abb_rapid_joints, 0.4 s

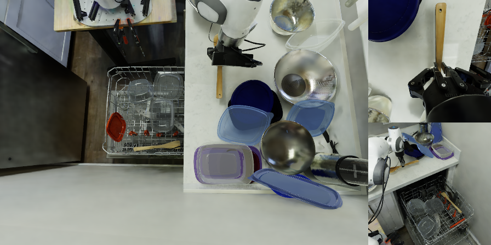R joints 39 36 9 -82 -8 120 -121, 506 516 60, 2 0 -100, -14 -99 -1, 20. Camera 859 327 752, -15 2 -99, 9 100 0
MoveAbsJ [38.6,36.4,9.5,-82.2,-7.5,120.1,-121.3], vmax, fine, tool0;
g_MoveTo 20.2;

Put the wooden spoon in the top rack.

MoveAbsJ [38.4,35.0,9.6,-82.9,-6.8,118.3,-123.3], vmax, fine, tool0;
g_MoveTo 0.0;
